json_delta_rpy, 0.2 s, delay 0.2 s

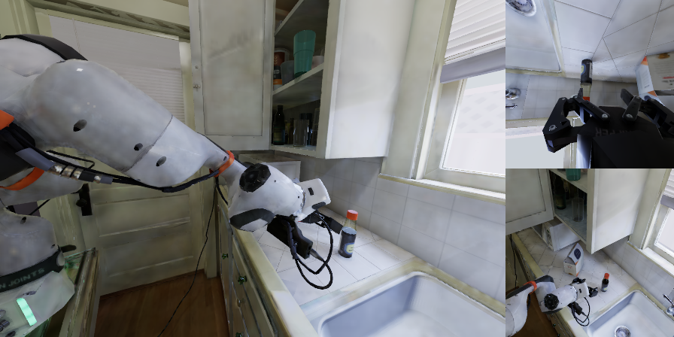R 697 -391 143, 82 -5 -56, 7 100 2, 88. Camera 216 -617 415, 62 76 -19, 78 -63 1

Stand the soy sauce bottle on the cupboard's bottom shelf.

{"arm": {"position": {"x": -0.5, "y": -6.1, "z": -1.3}, "rotation": {"roll": 0.2, "pitch": 0.5, "yaw": -0.8}}}
